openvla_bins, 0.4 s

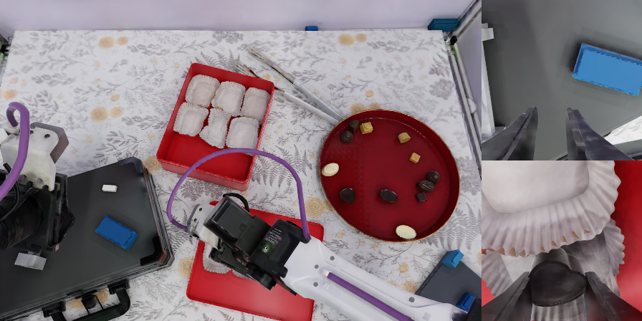R 17 187 704, -28 22 94, 42 -85 32, 33. L -265 81 528, 10 -19 98, 97 22 -6, 17. Camera 755, 1 -34 -94

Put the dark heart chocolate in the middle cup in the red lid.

128 129 128 128 127 126 70 128 128 128 128 128 128 51
